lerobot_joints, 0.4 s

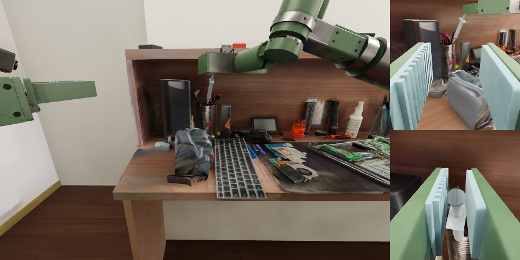R joints 30 75 16 -93 43 76 70, 680 -67 276, 96 25 -9, 25 -97 -3, 12. L joints -27 64 -49 -141 -63 98 -79, 402 180 248, 81 -58 0, -58 -81 0, 31. Torso joints 272. Camera 124 3 272, 95 -1 -33, -2 -100 -1
{"right_j1.pos": 30.1, "right_j2.pos": 75.3, "right_j3.pos": 15.6, "right_j4.pos": -93.0, "right_j5.pos": 42.6, "right_j6.pos": 76.3, "right_j7.pos": 70.4, "right_grip.pos": 14, "left_j1.pos": -27.3, "left_j2.pos": 64.2, "left_j3.pos": -49.4, "left_j4.pos": -140.7, "left_j5.pos": -62.6, "left_j6.pos": 98.2, "left_j7.pos": -78.8, "left_grip.pos": 36, "t1.pos": 272.1}

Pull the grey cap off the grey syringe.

{"right_j1.pos": 29.2, "right_j2.pos": 76.4, "right_j3.pos": 15.8, "right_j4.pos": -88.1, "right_j5.pos": 42.8, "right_j6.pos": 73.9, "right_j7.pos": 67.9, "right_grip.pos": 8, "left_j1.pos": -27.3, "left_j2.pos": 64.2, "left_j3.pos": -49.4, "left_j4.pos": -140.7, "left_j5.pos": -62.6, "left_j6.pos": 98.2, "left_j7.pos": -78.8, "left_grip.pos": 34, "t1.pos": 272.1}
